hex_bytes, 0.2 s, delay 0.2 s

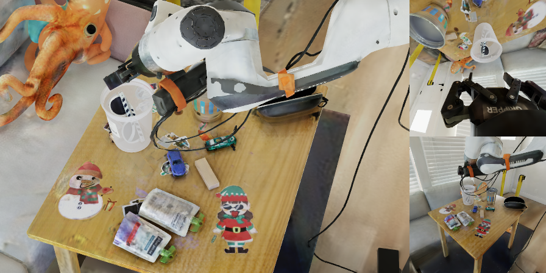R -153 966 952, -44 76 47, -73 0 -68, 88. Camera 1195, 0 78 63, 100 0 0

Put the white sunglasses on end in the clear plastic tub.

8028027FB800800800004
